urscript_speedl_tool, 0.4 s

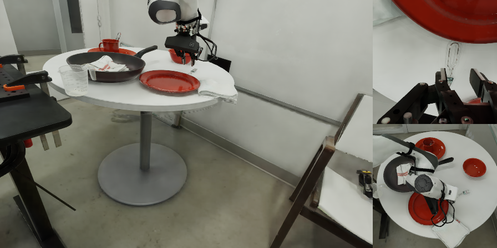R 40 235 970, 16 87 46, -95 0 32, 36. Camera 307, 6 51 86, 99 -13 0

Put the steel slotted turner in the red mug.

speedl(in_tool([0.000, 0.000, 0.001, 0.00, 0.00, 0.00]), a=5)
rq_move(151)
